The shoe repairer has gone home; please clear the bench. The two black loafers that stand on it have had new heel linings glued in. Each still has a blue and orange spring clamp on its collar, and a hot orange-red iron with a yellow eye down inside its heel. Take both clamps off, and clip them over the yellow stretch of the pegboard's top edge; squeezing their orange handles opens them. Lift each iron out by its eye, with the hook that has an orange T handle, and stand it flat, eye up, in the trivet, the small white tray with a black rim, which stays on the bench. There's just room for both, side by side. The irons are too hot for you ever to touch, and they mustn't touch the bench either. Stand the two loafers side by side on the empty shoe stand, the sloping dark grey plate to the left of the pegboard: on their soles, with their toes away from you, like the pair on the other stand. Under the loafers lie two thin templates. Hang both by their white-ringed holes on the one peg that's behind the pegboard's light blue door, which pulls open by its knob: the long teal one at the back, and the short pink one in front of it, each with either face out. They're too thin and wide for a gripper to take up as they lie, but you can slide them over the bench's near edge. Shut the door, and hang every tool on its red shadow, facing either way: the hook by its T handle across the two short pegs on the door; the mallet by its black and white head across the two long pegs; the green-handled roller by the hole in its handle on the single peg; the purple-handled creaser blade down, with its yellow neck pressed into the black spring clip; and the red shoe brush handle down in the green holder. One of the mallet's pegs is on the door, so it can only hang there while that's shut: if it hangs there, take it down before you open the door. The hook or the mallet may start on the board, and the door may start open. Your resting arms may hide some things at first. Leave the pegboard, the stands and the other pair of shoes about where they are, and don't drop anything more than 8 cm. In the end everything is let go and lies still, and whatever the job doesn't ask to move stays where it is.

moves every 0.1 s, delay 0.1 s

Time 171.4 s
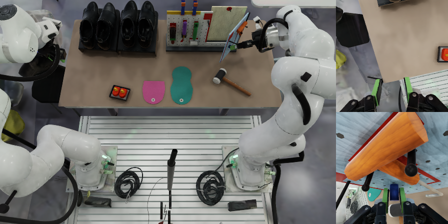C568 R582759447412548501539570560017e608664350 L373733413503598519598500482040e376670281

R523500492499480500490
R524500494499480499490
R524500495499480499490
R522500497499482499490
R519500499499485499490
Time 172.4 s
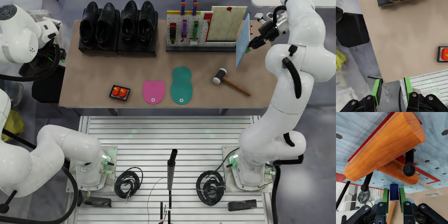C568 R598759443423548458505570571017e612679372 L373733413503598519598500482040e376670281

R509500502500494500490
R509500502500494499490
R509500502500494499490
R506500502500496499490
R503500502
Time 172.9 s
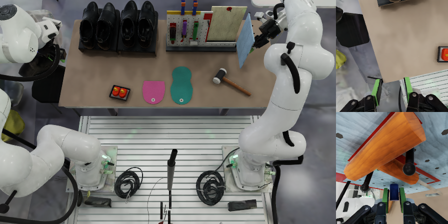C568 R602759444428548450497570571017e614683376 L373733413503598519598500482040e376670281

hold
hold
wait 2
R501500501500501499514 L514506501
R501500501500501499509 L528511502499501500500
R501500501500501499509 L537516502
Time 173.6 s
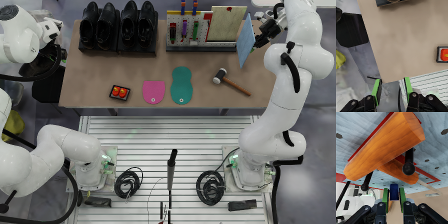C568 R602759444428549451499570571024e614684377 L379735413504598518598500481040e377669282

R499498498 L524510502
R499499498 L521509501501501500500
L527511501
L536515501501501501500
L525511502
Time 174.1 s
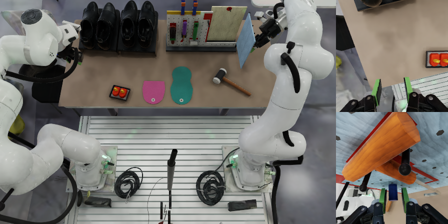C568 R602759444428549451499571571026e615684377 L394741414503598518598501479040e377668284

R509497501 L522509502
R518495503 L526511502501501499500
R525493505 L535515502
R517496505 L524511502
R514493498500500498500 L522509502500501501500
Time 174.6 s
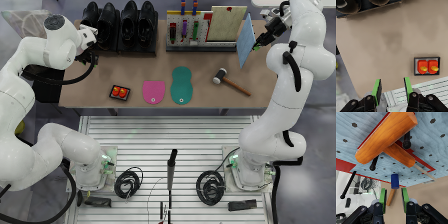C568 R610756446427548451499570571026e617685377 L407747416503598519598501478040e379666288

R516487491500501495500 L527510501
R522481487500503494500 L536515502
R515486490500502497500 L524511502
R511489488500502496500 L521509502501501500500
R513487484500502494500 L526510501
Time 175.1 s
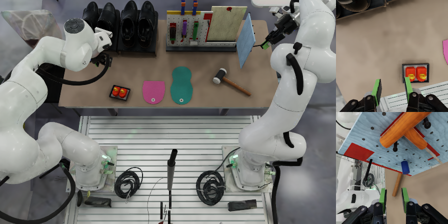C568 R617750441429553453507571571026e618680372 L420752417503598520597502476040e382663295

R517478479501503492500 L536516501
R511484485500502495500 L524512502
R508491485500503495500 L522509503500501500500
R510491482499504493500 L526509502
R514480476501505491500 L536515502500501500500
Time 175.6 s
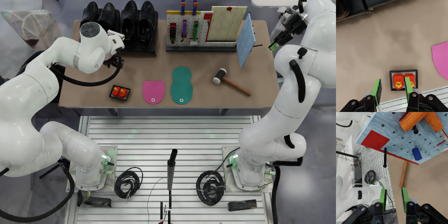C568 R624741432433561458519569570026e617672363 L434758418503598520597502475040e386661301

R509483483501503494500 L525511502
R503494482500503493500 L521508502501501500500
R501499478499504491500 L525509502
R500491471502506490500 L536515502
R500489478502505493500 L525512503
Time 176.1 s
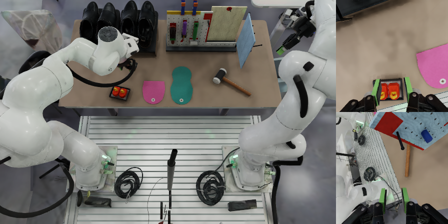C568 R627734421440571464535564569026e614664347 L450765419503598520596503473040e392659310

R496500480501504494500 L522509503500501500500
R492506480500505492500 L525509501
R489503473501506490500 L536515501501501501500
R492498478502505493500 L525511503
R491504480501505494500 L521509504501501500500
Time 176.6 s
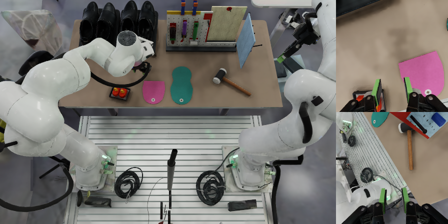C568 R624732408446579471549557566026e611658324 L464771420502598521596504471040e400658320

R487510480500506492500 L524509503
R482508472502506490500 L535515502500501500500
R487503479502504493500 L525511502
R497503492501502497500 L521508504501501501500
R503504503 L524509502
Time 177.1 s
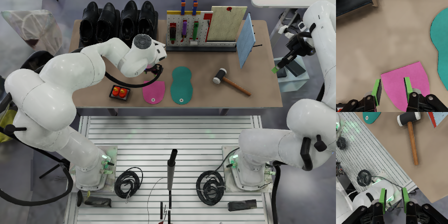C568 R618735399453585476560550562026e608658306 L476776422502598521595504470040e407659329

R502502504 L534514501
L525512503
L516506505500501500500
L514505502
L517507500
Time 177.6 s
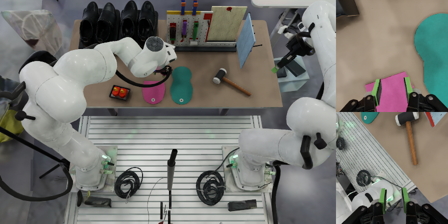C568 R618735400453585476560550562026e608657307 L488781422503598521595504468040e413661336

L515507501
L510503502501500501500
L507502502
L507503500
L506503501
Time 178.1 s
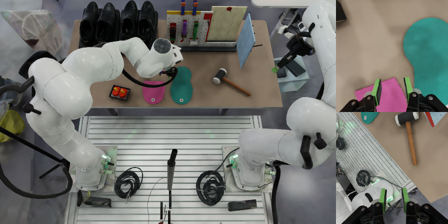C568 R618735400453585476560550562026e608657307 L494783423502598522595505468040e417663340

L506502501
L507502501
L505501500
hold
hold
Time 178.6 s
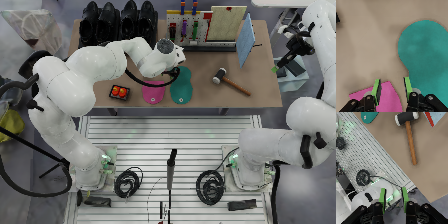C568 R618735400453585476560550562026e608657307 L497785423502598522595505468040e419664342

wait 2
L498510501
L498522501500501500500
L500526501
L501520502
L501508501
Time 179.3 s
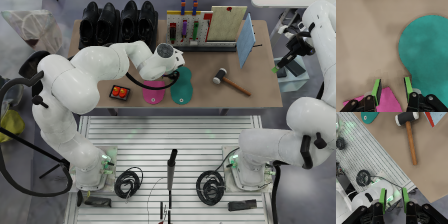C568 R618735400453585476560550562026e608657307 L496793423502598521594505467040e421666345

L501504500
L506503499
L509502498501501500500
L515501496501504500500
L518501495500506500500
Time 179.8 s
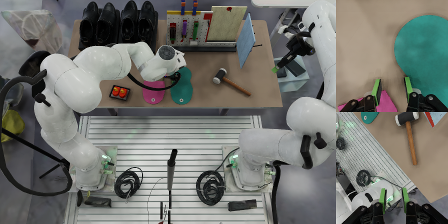C568 R618735400453585476560550562026e608657307 L499794422502597523593506465040e423667346

L519502494499507500500
L518502494499506500500
L518502492499506500500
L519502492500507500500
L518502492500507500500
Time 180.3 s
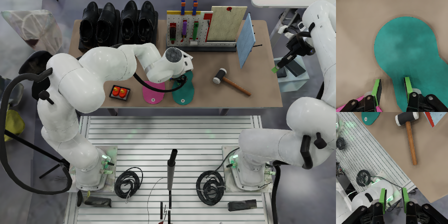C568 R618735400453585476560550562026e608657307 L509793419505597522588506454040e425668347

L517502492500506500500
L517502491499506500500
L517502490499506500500
L510502494499504500500
L508502494500503500500
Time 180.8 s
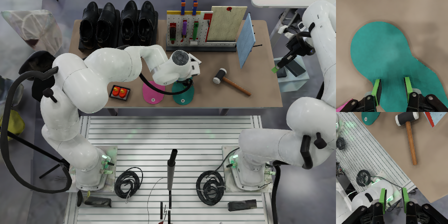C568 R618735400453585476560550562026e608657307 L517793415507597521583506445040e428670348

L508502495500504500500
L511502493500504500500
L507502496
L505502497499502500500
L505502496499503500500
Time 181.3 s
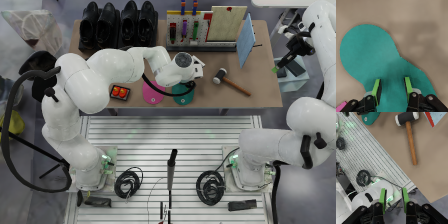C568 R618735400453585476560550562026e608657307 L520793413508597521580506441040e429670348

L507502495
L506502495500502500500
L507502495500503500500
L505502496
L502502499
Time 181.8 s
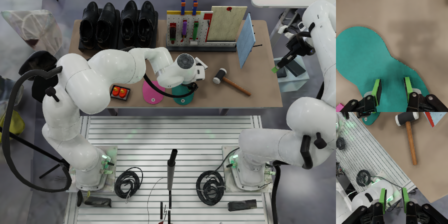C568 R618735400453585476560550562026e608657307 L523793411509597521578506437040e430671348

L500502501
L500502501
L500502500
L500502500
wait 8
L498493501499499500500
L495483502499498501500
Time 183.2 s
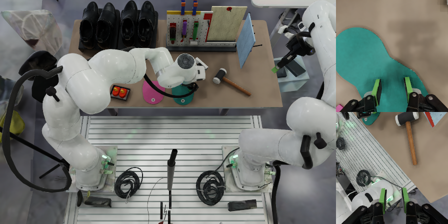C568 R618735400453585476560550562026e608657307 L523793411509598520578505438040e429670348

L482483507497493503500
L471489510495489504500
L472498511495490504500
L473499511495490504500
L472496509494489505500
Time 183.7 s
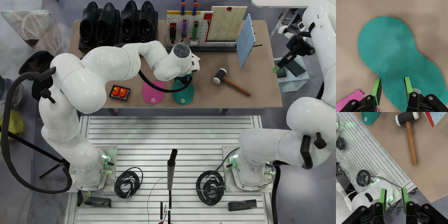C568 R618735400453585476560550562026e608657307 L511790416500599513587506451040e426669348

L474495510495490504500
L474499512496490503500
L473504509495489504500
L481502507496493503500
L496504503
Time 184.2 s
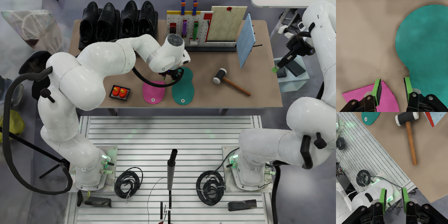C568 R618735400453585476560550562026e608657307 L496791422492600503594509467040e425669349

L505509497
L503510497
L500506502
L503500500
L507500497
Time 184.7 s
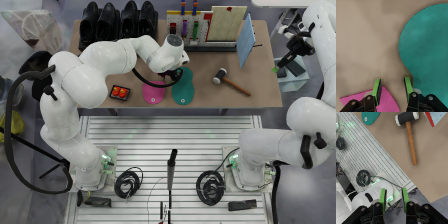C568 R618735400453585476560550562026e608657307 L497794421492600503594509466040e426670351

L511500495
L511500494
L513500492
L515500490
L518500489
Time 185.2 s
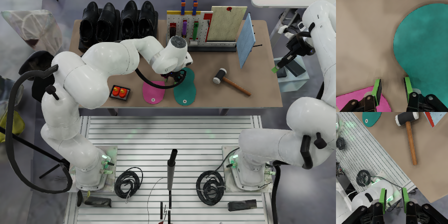C568 R618735400453585476560550562026e608657307 L503794418492600503594508466040e427671351

L500500500
L500500500
L492500504
L498500500
L501500497
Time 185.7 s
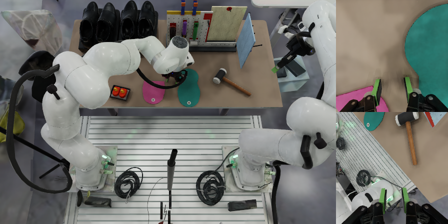C568 R618735400453585476560550562026e608657307 L503794419492600503594509467040e428671351

L500500498
hold
hold
L502489501500503500470
L504478503500505500470
L509479509500512500473
